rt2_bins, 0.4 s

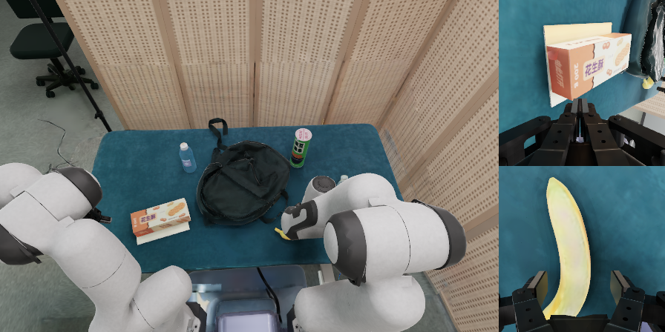R 333 -231 65, 0 0 -100, -77 -64 0, 60. L 328 525 132, 8 -77 -63, 20 -61 77, 1. Camera -106 -11 1138, 56 0 -83, 0 -100 0

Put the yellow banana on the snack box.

0 128 129 113 128 128 128 74 128 128 128 128 128 128 254
